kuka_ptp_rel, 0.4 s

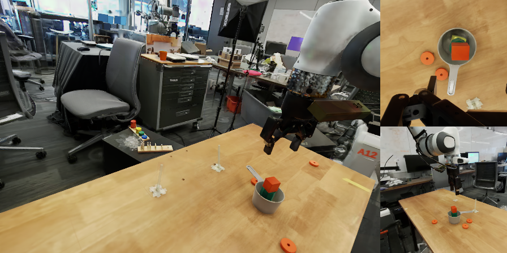R joints -1 15 9 -128 -7 144 32, 546 68 196, 2 -3 -100, 33 95 -2, 88. Camera 378 558 456, 67 -60 -44, -61 -78 13

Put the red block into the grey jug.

PTP_REL {A1 -0.53, A2 0.22, A3 0.50, A4 0.07, A5 -0.09, A6 -0.13, A7 0.15}
GRIP(88.4)
